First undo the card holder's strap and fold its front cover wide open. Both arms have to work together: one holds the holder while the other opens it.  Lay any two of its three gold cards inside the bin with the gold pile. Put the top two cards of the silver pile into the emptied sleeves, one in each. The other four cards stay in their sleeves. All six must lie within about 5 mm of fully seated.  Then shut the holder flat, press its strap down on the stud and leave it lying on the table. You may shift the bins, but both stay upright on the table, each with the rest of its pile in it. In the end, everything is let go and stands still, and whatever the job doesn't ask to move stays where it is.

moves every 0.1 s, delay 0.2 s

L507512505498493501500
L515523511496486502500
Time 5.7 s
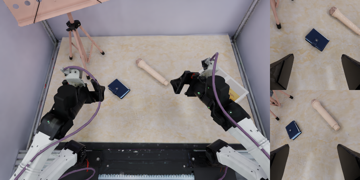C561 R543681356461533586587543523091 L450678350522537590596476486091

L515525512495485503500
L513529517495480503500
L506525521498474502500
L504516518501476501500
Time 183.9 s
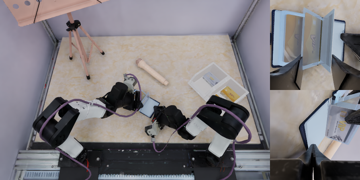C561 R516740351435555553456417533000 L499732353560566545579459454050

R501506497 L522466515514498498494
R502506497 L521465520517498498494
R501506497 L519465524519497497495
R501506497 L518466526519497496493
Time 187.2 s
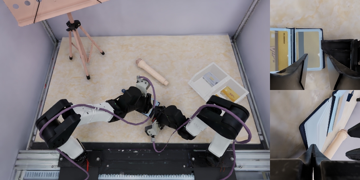C561 R516740351435555553456417533000 L511725351560560552577471444038

R511497493498500498500 L471498512506506502489
R515496490 L469500509512512502489
R511486489501496501514 L471504501516518503483
R505476490503493504507 L475506499518521503490
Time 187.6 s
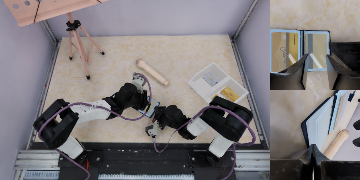C561 R518740350436558551454418535000 L504724356560559553578472444028

R489466498508492510509 L478502501520522502485
R477463503511492515500 L479499503522523501490
R463460514516493519508 L482497503522522501484
R458459518517495521506 L485496502521521501490
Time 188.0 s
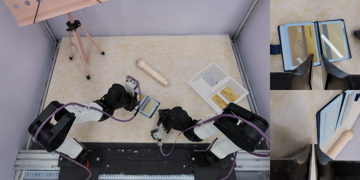C561 R522740345436561546451421537008 L495729356566556550569481430010

R457458520517496521505 L490495499519519501500
R462458517515497519500 L495495497515515500500
R466460516513497516500 L498496495511511500500
R469463515512498514500 L501497494507508500500
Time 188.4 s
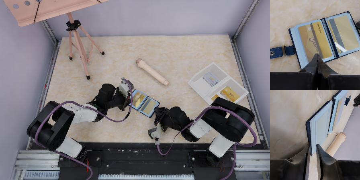C561 R516739348430553548457415530013 L490728358573549548558493419000

R469463516511498514500 L501498494505506500500
R469464516511498513500 L499500495504504500500
R471465515511498512500 L499500495503503500500
R472465515511498512500 L498500496502502500500
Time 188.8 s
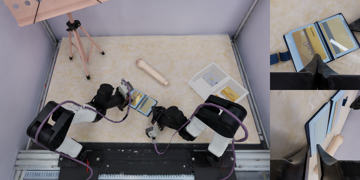C561 R513739350429551548459414530014 L491728357575547546554496416000

R472466515511498512500 L499499498
R475466513510499511500 L500498500
R477466512510499511500
R479466510510499511500
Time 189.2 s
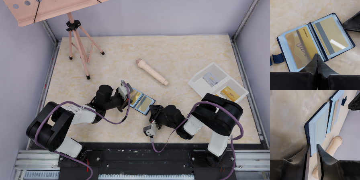C561 R510739352428550549460413529014 L490728357576546546553497415000

R480467510510499511500
R480466510510499511500
R481466509510499511500
R482467509510499510500
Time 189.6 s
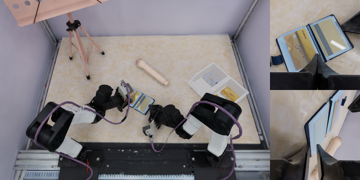C561 R510739352428550548460413529014 L490727357576546546553498415000

R485467510510499510500
R487468512510500510500
R490470512509501510500
R492472510509500509500
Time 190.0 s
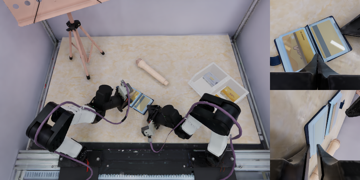C561 R507738351427549548460413528014 L490727357576546546553498415000

R494475508508500508500
R496479507507500507500
R497483505505500505500
R498488504504500503500
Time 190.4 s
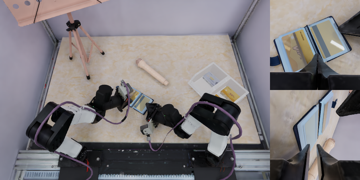C561 R506734353425543550464410524014 L490727357576546546553498415000

R500494502
hold
R501502500
R501504499
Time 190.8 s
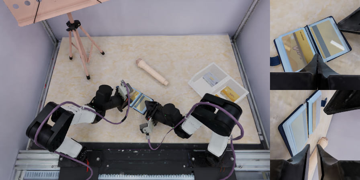C561 R505730354423538551468407520014 L490727357576546546553498415000

R501504499
R501504499
R501503499
R501504499
R501504499
R501503499
R501503499
R501503499
R501503499
R501503499
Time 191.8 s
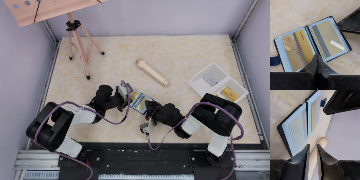C561 R505730354423538551467408520014 L490727357576546546553498415000

R500502499
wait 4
R490502506 L493501511
R480503513 L487503522501500501500
R471504520 L484504531
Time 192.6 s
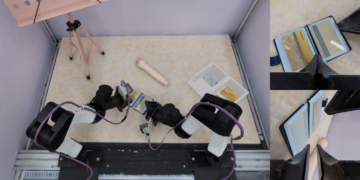C561 R505731354423539551467408521014 L490728357576546546553497415000

R471506521 L488499533503504500500
R478507514 L496493527505506499500
R484509509 L501494521505507499500
R488510506 L504497516505507499500
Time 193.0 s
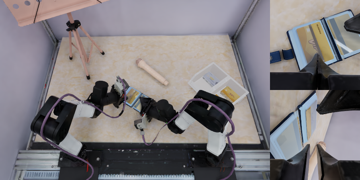C561 R497731360423538551468407520014 L483732366573549548557495418000

R488510505 L505499515504506499500
R490509504 L504498515504505499500
R492505502 L505493513505505498500
R494502501 L504494509505504499500
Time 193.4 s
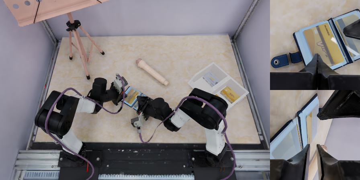C561 R494734362423539551467408521014 L483734369574549546555495417000

R495501500 L504497507504504499500
R495503500 L503500506504503499500
R495504500 L503501506504503499500
R495505500 L501504504503503500500
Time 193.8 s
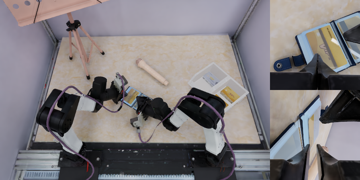C561 R494735362423540550466408521014 L483733370575548546554496416000

R494504501 L498506501502503500500
R494500501501501503500 L498506500501503501500
R494500501501501502500 L498506499
R495499500 L498506498
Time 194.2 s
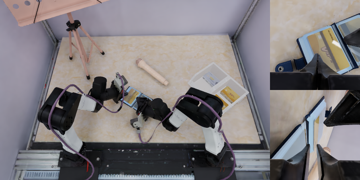C561 R493737362424541550465409522014 L484733371576545547553497416000

R496499500 L498506498
R496499500 L498506498
R496499500 L498506498
R496499500 L498506498
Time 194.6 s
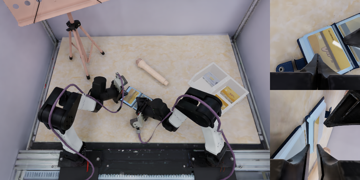C561 R493737362423541550466409521014 L484733371577545546552498415000

R498499501 L498506498
R499499501 L498505499
R500498502 L498505498
R500498501 L498505499
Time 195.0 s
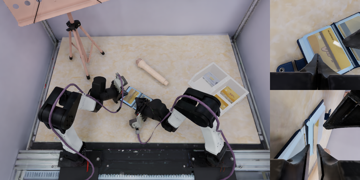C561 R492737362423540550466408521014 L484733371577544545551499414000

L498505499
L498505499
L498505498
L498505498
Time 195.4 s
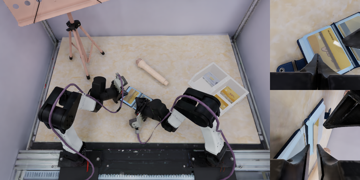C561 R492737362424540551467408522014 L484733371577544545551499414000

L499504498
L500503497
L502503497
L503503496
L504503496
L503503496
L504502496
L504502496
L504502496
L504502495
L504502495
L504502495
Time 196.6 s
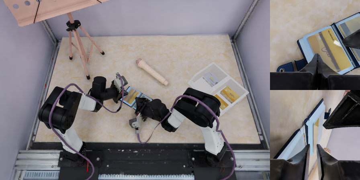C561 R492737362424540551467408522014 L484733371577545545551499414000

L504502495
L504502495
L504502495
L503502495
L504502495
L504502495
L503502495
L503502495
R498498500501501501500 L501503496498499500507
R497497500501502500500 L499503498
R495497501 L500503498
R495498503 L500503498
R496501506 L501503497
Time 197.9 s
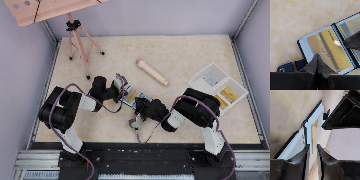C561 R491736362423539551467408520014 L484733371577545546551500414000

R497504506 L501503497
R500507503497502498500 L501503497
R503511501497501497500 L500503497
R505516499496501496495 L500503497
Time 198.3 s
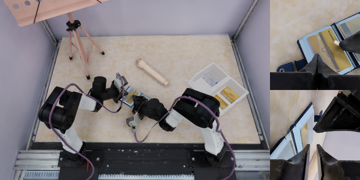C561 R488733364422535553470406518014 L484733371577545546551500414000

R505518499496501496495 L500503497
R505518498496501496495 L501503497
R505517499496501496495 L501503497
R505517499496501496495 L501503497
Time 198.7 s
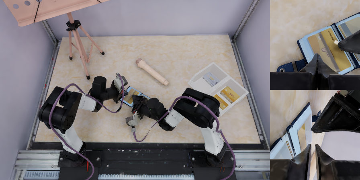C561 R488733364422535553470406518008 L484733371577545546551500414000

R505517499496501497500 L501503497
R505517498496501497500 L501503497
R504516499496501497500 L501503497
R503510499497501498500 L501503497
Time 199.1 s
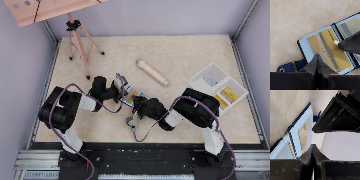C561 R488735364423536552469407519000 L484733371577545546551500414000

R503505500 L501503497
R502502501 L501503497
L501503497
L500503497
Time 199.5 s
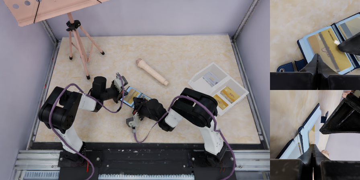C561 R489737363424539552468408522000 L484733371577545546551500414000

L500503497
L500503497
L501503497
R503500498 L501503497
R505499497 L501503497
R505499497 L501503497
R508499495 L501503497
R510499493 L501503497
R509499493 L501503497
R507499494500500499508 L501503497
R505499496500500499508 L501503497
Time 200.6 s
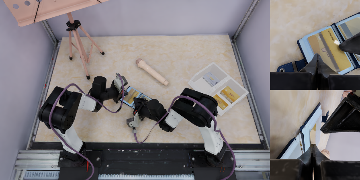C561 R490737362424539552468408522000 L484733371577545546551500414000

R505499496500500499514 L501503497
R504499497500500500509 L501503497
R503498497501500500506 L501503497
R503498498 L500503497
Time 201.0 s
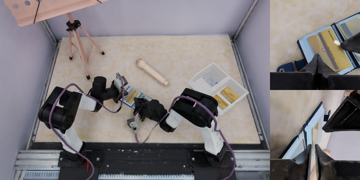C561 R490738362424539552467408522013 L484733371577545546551500414000

R502498498 L500503497
R501498500 L500503497
L501503497
L501503497
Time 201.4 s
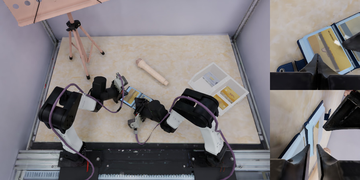C561 R491738362424540552467408522014 L484733371577545546551500414000

L501503497
L501503497
L501503497
L501503497
L501503497
L501503497
L501503497
R498499502 L500503497
R496499503 L500503497
R494499504 L500503497
R492499505 L501503497
R493499505 L501503497
R494500505 L501503497
R496504503499499500495 L501503497
R495505503499499499495 L501503497
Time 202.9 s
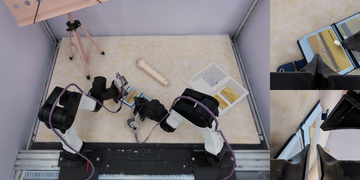C561 R491736363424538553468408521014 L484733371577545545551500414000

R495505502499499499495 L501503497
R494505501499498499495 L501503497
R495506501499498499495 L501503497
R496507501 L500503497
